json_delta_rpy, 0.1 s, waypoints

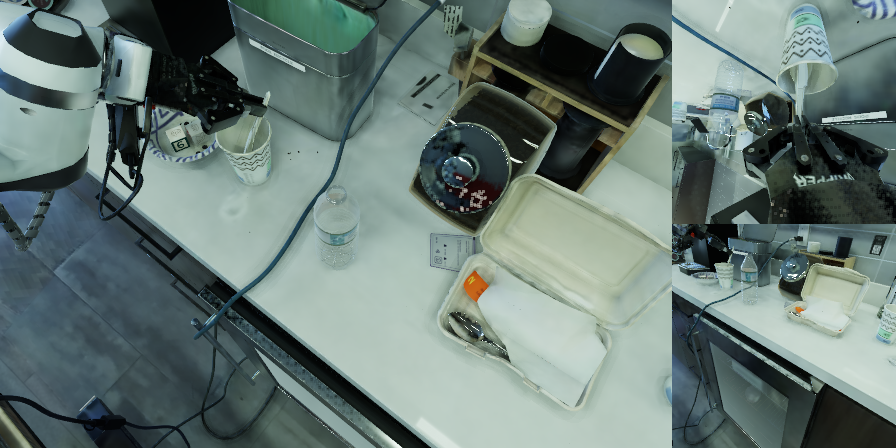R 678 58 173, 66 -51 -55, 61 80 -1, 9. Camera 390 -359 752, 34 31 -89, 66 -75 -1

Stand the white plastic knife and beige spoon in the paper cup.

{"arm": {"position": {"x": -0.9, "y": 3.2, "z": -18.3}, "rotation": {"roll": 1.2, "pitch": 0.5, "yaw": -0.4}, "grip": 0.01}}
